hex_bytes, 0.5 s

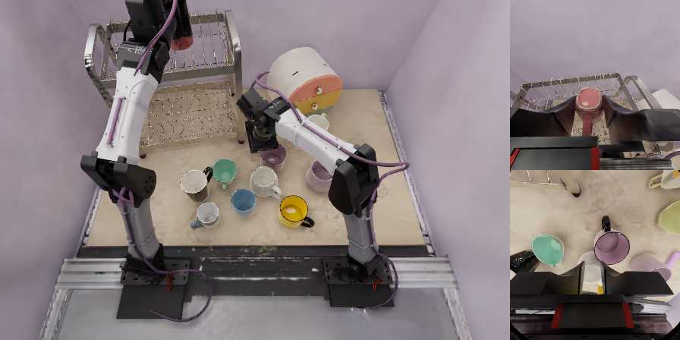R 24 722 476, -8 92 38, 97 -1 22, 33. L -211 406 689, -2 9 100, 100 -1 2, 53. Camera 858, 0 87 49, 100 -1 0

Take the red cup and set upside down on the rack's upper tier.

7FB7FD8067F17EA7FE9DF7FC8067FF800800800DD9
